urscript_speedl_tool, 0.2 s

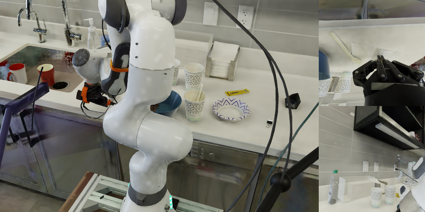R -221 765 1147, 16 82 55, -94 -5 35, 9. Camera 790, 0 58 81, 100 1 0

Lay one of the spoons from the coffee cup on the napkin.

speedl(in_tool([-0.006, 0.002, 0.003, 0.00, 0.00, 0.00]), a=5)
rq_move(151)
